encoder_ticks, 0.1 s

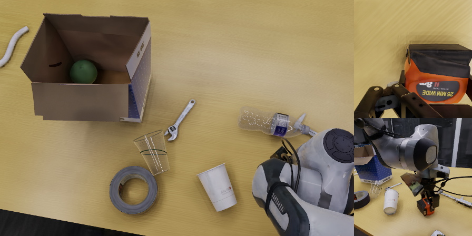R joints -11 2 5 -147 -2 150 33, 453 -42 28, 0 0 -100, 60 80 0, 77. Camera 219 216 989, 33 7 -94, 21 -98 0
1926,2072,2106,379,2022,3757,2428,77

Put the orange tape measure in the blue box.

1925,2059,2106,380,2026,3742,2423,36
